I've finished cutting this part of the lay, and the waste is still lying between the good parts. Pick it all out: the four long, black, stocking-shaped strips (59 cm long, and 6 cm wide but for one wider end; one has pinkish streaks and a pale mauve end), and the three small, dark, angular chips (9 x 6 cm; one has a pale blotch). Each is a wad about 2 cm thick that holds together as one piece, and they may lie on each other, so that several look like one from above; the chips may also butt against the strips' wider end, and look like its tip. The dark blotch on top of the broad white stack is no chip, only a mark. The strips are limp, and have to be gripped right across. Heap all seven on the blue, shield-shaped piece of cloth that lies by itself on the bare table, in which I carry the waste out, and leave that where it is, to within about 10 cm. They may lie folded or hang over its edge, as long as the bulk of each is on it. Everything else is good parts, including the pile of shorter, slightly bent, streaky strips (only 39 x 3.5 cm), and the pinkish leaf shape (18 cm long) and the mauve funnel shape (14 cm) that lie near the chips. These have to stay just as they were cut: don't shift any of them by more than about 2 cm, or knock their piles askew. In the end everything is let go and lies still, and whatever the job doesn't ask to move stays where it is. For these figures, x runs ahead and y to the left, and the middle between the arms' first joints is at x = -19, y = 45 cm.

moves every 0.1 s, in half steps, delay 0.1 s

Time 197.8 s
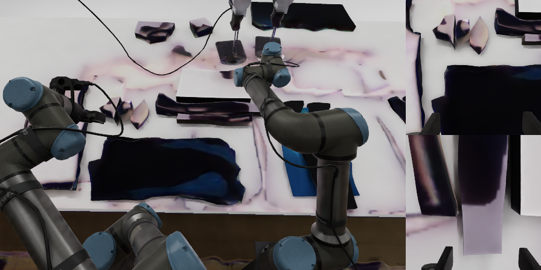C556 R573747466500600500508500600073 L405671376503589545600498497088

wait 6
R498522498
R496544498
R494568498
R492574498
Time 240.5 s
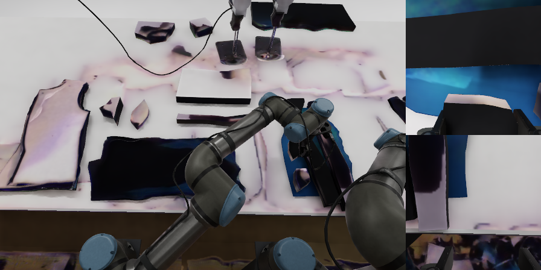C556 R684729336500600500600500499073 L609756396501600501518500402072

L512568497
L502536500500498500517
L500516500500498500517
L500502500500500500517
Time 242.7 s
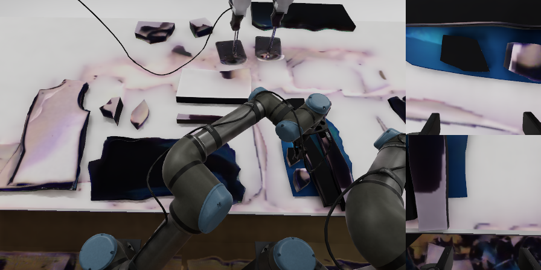C556 R684729336500600500600500499073 L593734384501600501519500402088

L475472487
L488486495
hold
hold
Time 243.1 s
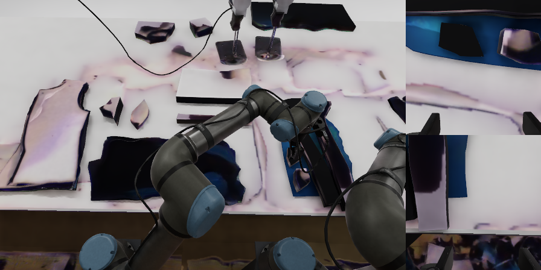C556 R684729336500600500600500499073 L588729382502600501519500402088

hold
hold
hold
hold
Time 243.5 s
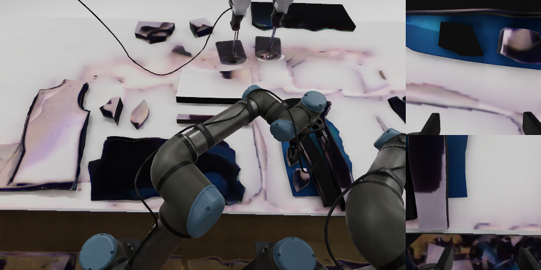C556 R684729336500600500600500499073 L588729382501600501519500402088

hold
hold
hold
hold
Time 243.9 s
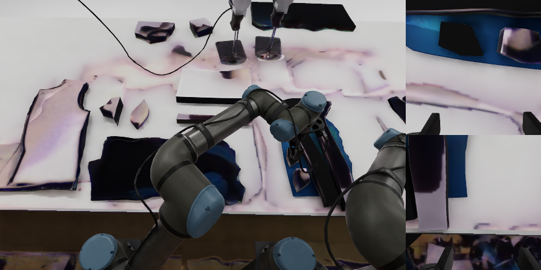C556 R684729336500600500600500499073 L588729382501600501519500402088

hold
hold
hold
hold
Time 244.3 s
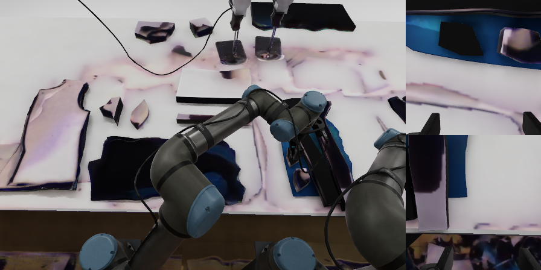C556 R684729336500600500600500499073 L588729382501600501519500402088

done
